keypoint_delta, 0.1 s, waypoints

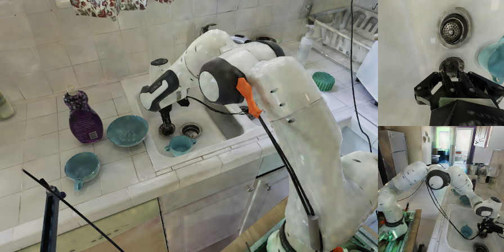R -111 814 805, 1 100 1, 28 0 -96, 30. Camera 659, 0 71 70, 100 0 0

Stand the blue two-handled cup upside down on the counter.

R504448483496501507499501493
